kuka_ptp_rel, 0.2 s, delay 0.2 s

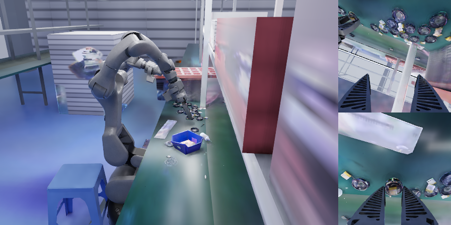R joints 64 -16 -129 -119 13 7 50, 473 20 55, 43 3 -90, -9 100 -1, 45. L joints 138 57 -107 -166 14 -21 -70, 376 273 225, 93 -1 -37, -12 94 -33, 119. Camera 494 -1488 625, -9 93 -34, 99 10 0

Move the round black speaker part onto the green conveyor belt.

R: PTP_REL {A1 -6.17, A2 1.63, A3 0.93, A4 11.73, A5 -3.71, A6 6.75, A7 0.77}
R: GRIP(41.3)
